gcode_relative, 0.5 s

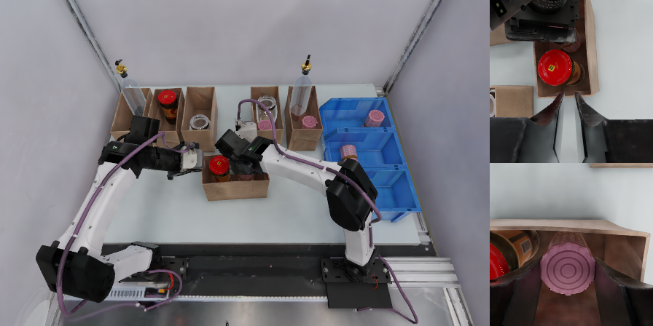R 306 23 117, 59 3 -80, 6 -100 0, 54. L 240 157 233, 20 -79 -58, -95 -1 -31, 12. Camera -170 7 951, 51 2 -86, 1 -100 -2

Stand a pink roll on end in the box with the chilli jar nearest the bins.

T1 G91 G1 X-2.6 Y-3.6 Z-3.3 A-1.0 B0.6 C0.0 S69.4
T2 G91 G1 X0.0 Y0.0 Z0.0 A0.0 B0.0 C0.0 S11.1
